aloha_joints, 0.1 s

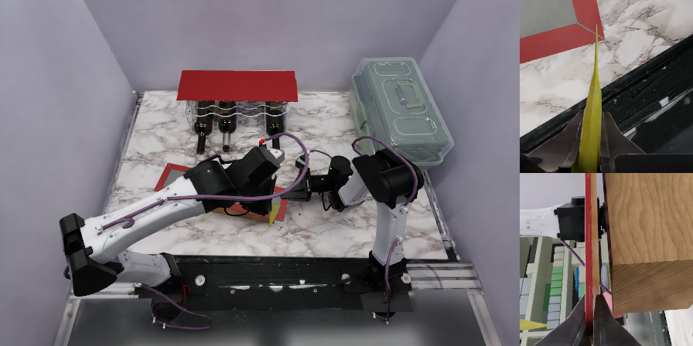R joints 19 121 33 80 -72 83, 245 -41 78, -2 100 -5, -2 -5 -100, 3. L joints -60 78 75 -53 -2 -36, 156 18 204, 31 -47 -83, -45 -84 30, 7. Camera -110 43 852, 49 -1 -87, -1 -100 0
[-1.049, 1.365, 1.314, -0.924, -0.029, -0.629, 0.08, 0.323, 2.111, 0.582, 1.388, -1.262, 1.443, 0.04]

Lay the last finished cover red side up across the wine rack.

[-1.049, 1.365, 1.314, -0.924, -0.029, -0.629, 0.00, 0.315, 2.108, 0.620, 1.403, -1.335, 1.479, 0.00]
